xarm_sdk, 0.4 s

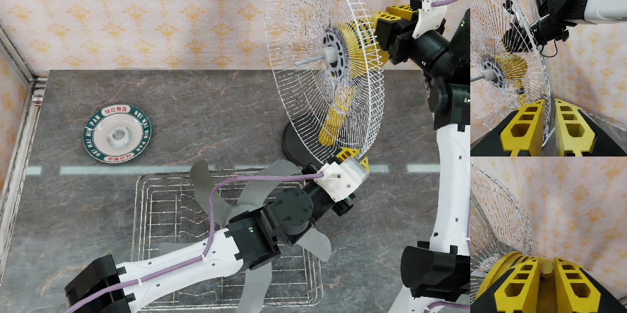R 540 -264 458, 86 49 -16, 50 -87 0, 17. L 306 -215 359, 69 -72 8, -71 -69 -13, 11. Camera -27 -4 1029, 44 0 -90, 2 -100 1
right.set_servo_cartesian([540.4, -263.9, 458.0, -179.9, -80.6, 29.6])
right.set_gripper_position(155)
left.set_servo_cartesian([306.1, -215.3, 359.1, -60.0, -81.4, -165.9])
left.set_gripper_position(100)

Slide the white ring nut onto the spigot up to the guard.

right.set_servo_cartesian([541.1, -264.3, 455.2, -176.5, -79.7, 26.3])
right.set_gripper_position(0)
left.set_servo_cartesian([300.6, -210.1, 356.6, -62.3, -82.2, -164.0])
left.set_gripper_position(276)
